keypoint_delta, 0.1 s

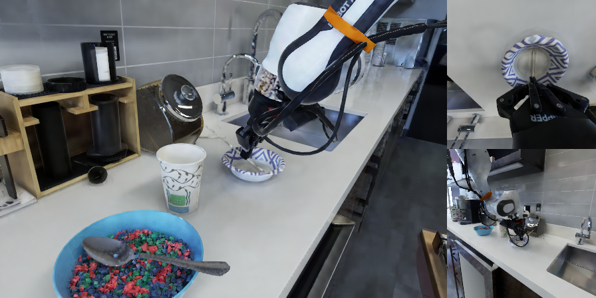R 71 295 639, -24 95 20, -65 0 -76, 4. Camera 337, 2 41 91, 100 -6 0

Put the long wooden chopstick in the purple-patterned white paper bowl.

R502502499496500496501500503
